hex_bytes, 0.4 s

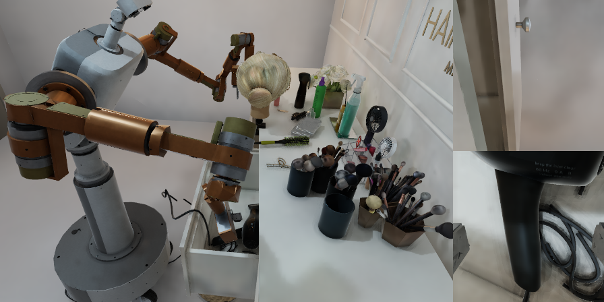R 18 820 694, 26 92 29, 21 24 -95, 65. L 103 575 1323, -1 100 1, -99 -1 11, 84. Camera 643, 0 56 83, 100 0 0

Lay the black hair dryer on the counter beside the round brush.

83D7E3A6A7FA80B81D37E800800800800800800005
